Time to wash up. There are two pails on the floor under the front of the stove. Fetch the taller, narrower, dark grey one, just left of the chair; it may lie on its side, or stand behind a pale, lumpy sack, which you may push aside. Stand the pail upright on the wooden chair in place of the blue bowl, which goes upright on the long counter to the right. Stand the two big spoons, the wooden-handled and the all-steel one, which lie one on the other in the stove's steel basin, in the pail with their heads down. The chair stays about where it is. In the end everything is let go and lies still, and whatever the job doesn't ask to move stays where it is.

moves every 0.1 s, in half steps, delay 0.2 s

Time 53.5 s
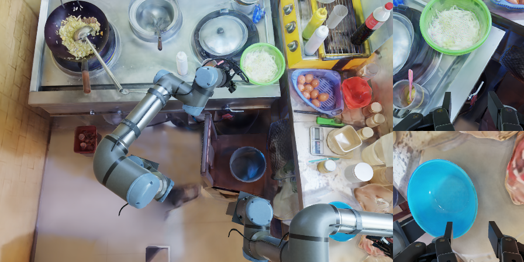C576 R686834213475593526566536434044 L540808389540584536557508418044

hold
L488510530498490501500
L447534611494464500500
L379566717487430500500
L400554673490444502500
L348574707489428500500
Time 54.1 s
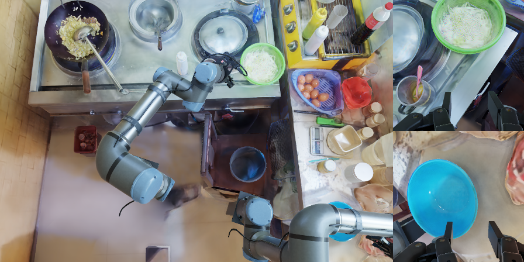C576 R686834213475593526566536434044 L534812400534586538567506426044

L280600741489410500500
L299590712490420497500
L276594680491422499500
L250604660493418498500
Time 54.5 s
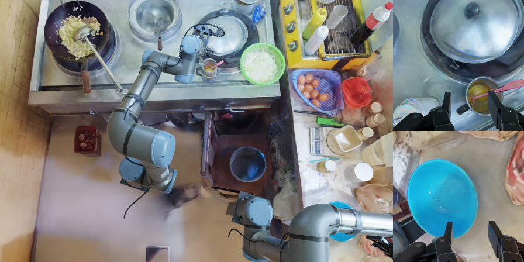C576 R686834213475593526566536434044 L496831447510589544597501475044

L275592640493428498500
L323574586497446499500
L380546550497466499500
L399538544498470501500
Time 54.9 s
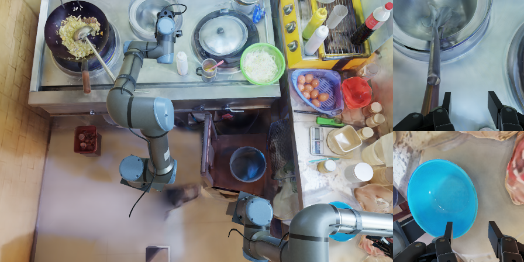C576 R686834213475593526566536434044 L464844467495591542599500512044

L476508509500494500500
hold
hold
hold
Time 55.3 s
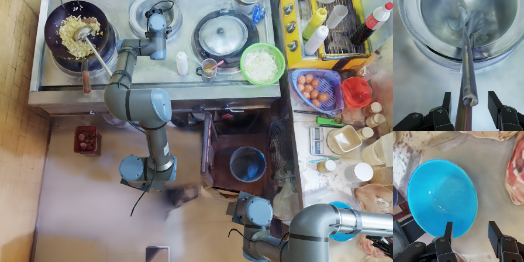C576 R686834213475593526566536434044 L450850473489591540597500525044

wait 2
L500508506
L500520511
L499532513
L499526509
L499526509
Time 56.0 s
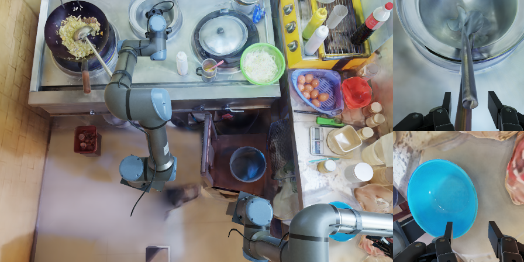C576 R686834213475593526566536434044 L450852474490591540597500525044

L500528511
L500534513
L501524508
L501524508
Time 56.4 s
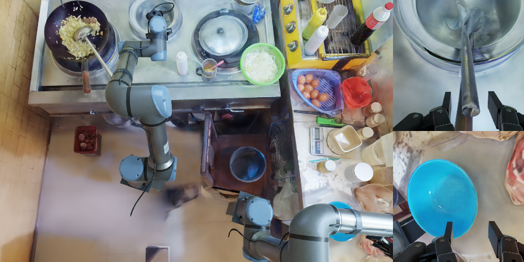C576 R686834213475593526566536434044 L450856476489591540597500525044

L500528511
L501536515
L500524511
L500512504498500501460
